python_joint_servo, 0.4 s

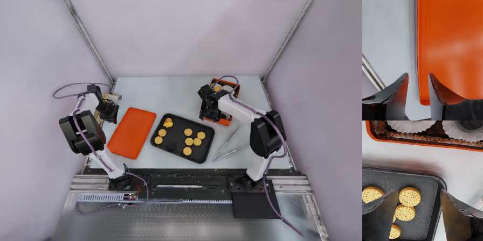R joints 32 106 83 -52 15 43, 337 -121 98, 34 -10 -93, -25 -97 1, 57. L joints 23 106 81 -54 9 38, 335 440 86, 24 -8 -97, -28 -96 1, 27. Camera -119 13 857, 51 3 -86, 1 -100 -3
right.servo_j([0.552, 1.857, 1.456, -0.910, 0.267, 0.758])
right.gripper.move(0.057)
left.servo_j([0.396, 1.857, 1.416, -0.940, 0.157, 0.665])
left.gripper.move(0.027)

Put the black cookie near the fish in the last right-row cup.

right.servo_j([0.935, 1.905, 1.492, -0.947, 0.523, 1.190])
left.gripper.move(0.026)
